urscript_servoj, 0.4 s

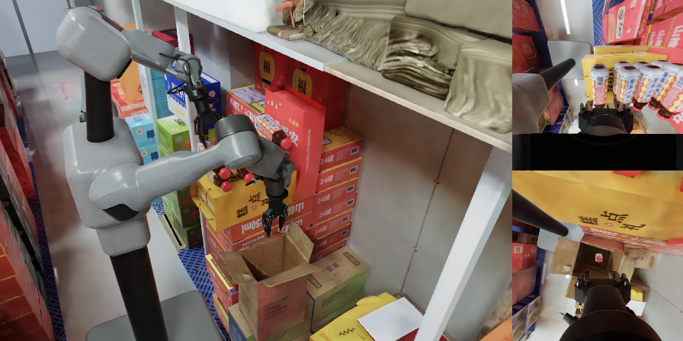R joints 59 64 -116 92 50 -20 -50, 492 -160 477, 0 0 -100, 96 29 0, 62. L joints 71 59 -49 -118 89 -17 -48, 370 96 743, 10 -40 -91, 99 9 8, 67. Camera -7 -1054 1428, 36 75 -55, 90 -43 0
servoj([1.0248, 1.1203, -2.0332, 1.6060, 0.8666, -0.3559, -0.8685]) # right
rq_move(78) # right
servoj([1.2376, 1.0353, -0.8608, -2.0536, 1.5507, -0.3039, -0.8356]) # left
rq_move(65) # left

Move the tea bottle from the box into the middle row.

servoj([1.2153, 1.0274, -0.8570, -2.0797, 1.5443, -0.3119, -0.8277]) # left
rq_move(62) # left
